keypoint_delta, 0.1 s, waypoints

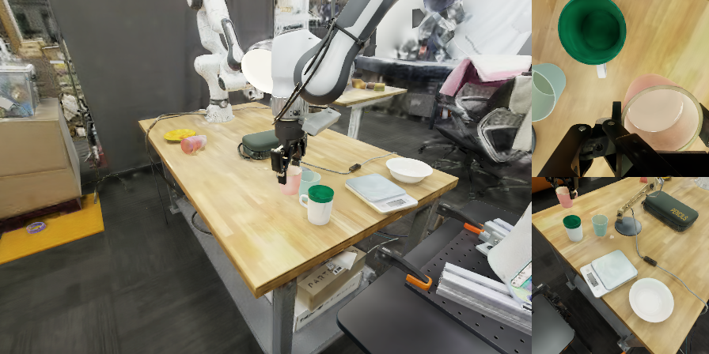R 58 347 627, 2 100 -3, -57 -1 -82, 66. Camera 508, -1 49 87, 100 2 0

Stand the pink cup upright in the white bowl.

R571485506473499473518500537
